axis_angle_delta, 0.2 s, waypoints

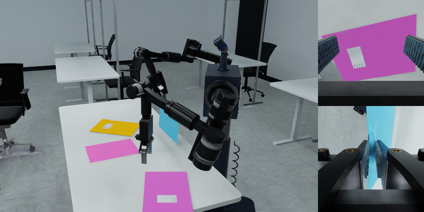R 404 -149 256, -31 -21 -93, 76 53 -37, 8. L 374 444 173, 0 2 -100, 0 -100 -2, 84. Base. Head 0 36. Camera 75 1564 860, 20 -92 -34, -98 -21 0

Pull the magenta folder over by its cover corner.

right position: 0.0 0.0 0.0; rotation: -0.15 0.76 0.63 0.1; gripper: 0.5
left position: 0.0 0.0 0.0
